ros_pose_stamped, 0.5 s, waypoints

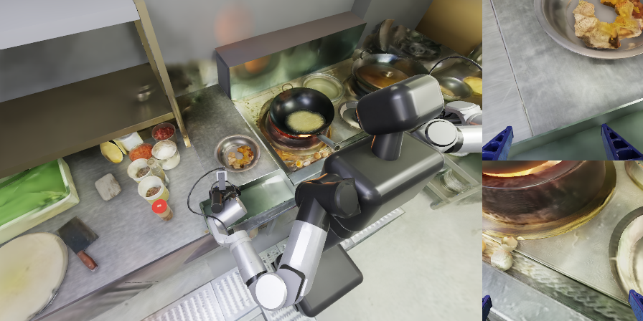R 240 -514 191, 71 40 -57, 49 -87 0, 103. L 306 403 171, 71 -27 -65, -35 -94 0, 68. Camera -113 541 1048, 48 -26 -84, -47 -88 0
right_pose: {position: {x: 0.2402, y: -0.5143, z: 0.1913}, orientation: {x: -0.859, y: -0.224, z: -0.446, w: 0.117}}
right_gripper: {position: 0.1034}
left_pose: {position: {x: 0.3062, y: 0.4029, z: 0.1712}, orientation: {x: 0.893, y: -0.161, z: 0.412, w: 0.076}}
left_gripper: {position: 0.0678}

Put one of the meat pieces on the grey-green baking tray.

left_pose: {position: {x: 0.4476, y: 0.3389, z: 0.1249}, orientation: {x: 0.948, y: -0.133, z: 0.285, w: 0.039}}
left_gripper: {position: 0.0670}
